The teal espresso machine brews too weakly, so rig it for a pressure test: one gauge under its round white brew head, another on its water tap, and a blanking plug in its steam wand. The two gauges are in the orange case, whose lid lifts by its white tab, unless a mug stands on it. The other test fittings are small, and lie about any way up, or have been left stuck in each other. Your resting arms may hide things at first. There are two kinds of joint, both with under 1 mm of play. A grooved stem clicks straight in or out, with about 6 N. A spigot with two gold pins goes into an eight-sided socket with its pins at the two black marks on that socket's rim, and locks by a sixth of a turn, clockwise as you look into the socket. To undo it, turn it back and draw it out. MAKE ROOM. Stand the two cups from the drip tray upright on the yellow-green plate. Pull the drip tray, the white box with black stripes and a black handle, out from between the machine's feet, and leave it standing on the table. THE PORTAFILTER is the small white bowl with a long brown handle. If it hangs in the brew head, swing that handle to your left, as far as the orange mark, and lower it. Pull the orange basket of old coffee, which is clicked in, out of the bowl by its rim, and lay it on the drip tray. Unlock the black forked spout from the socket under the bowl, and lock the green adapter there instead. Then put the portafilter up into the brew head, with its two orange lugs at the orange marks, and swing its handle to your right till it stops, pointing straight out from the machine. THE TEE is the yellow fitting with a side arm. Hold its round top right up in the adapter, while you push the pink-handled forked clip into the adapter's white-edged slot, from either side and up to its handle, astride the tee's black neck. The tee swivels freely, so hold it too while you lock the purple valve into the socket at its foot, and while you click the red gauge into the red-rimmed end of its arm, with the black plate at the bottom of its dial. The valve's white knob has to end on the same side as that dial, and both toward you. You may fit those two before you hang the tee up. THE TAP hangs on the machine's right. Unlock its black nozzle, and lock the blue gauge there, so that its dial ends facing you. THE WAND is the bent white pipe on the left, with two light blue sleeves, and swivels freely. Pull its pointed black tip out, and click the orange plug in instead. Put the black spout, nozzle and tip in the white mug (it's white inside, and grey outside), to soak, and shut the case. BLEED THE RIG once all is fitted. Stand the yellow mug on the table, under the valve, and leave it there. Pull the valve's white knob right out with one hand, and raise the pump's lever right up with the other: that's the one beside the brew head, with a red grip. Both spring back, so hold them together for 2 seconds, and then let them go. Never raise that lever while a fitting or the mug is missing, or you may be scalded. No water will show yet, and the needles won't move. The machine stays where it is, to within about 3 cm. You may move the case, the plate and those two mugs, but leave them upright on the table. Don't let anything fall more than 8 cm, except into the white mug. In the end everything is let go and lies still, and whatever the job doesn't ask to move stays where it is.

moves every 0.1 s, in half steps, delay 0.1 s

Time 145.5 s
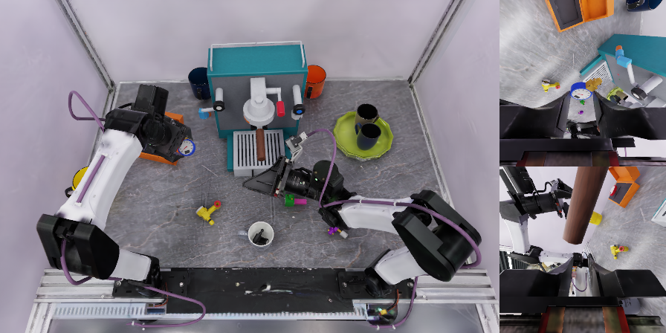C560 R493688345406502535514593535032 L454685371507588548553456573045

R479472506540520478500 L570414438548588525490
R470460513540518482500 L563424446544578521490
R466456513539518485500 L555426457541568515490
R458452519534516487500 L542432472535550507490
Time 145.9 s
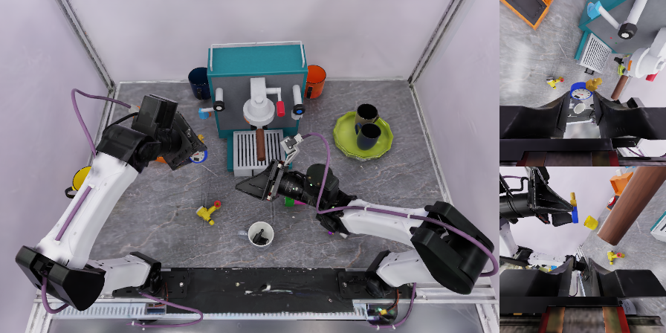C560 R490684343408503539523584548032 L464675360519580557579453539045

R452448524530514489500 L534436483530536503490
R445446537523512493500 L521452494524522499490
R439456544516508492500 L513464500519510497490
R447476542509506491500 L506472504513504496490
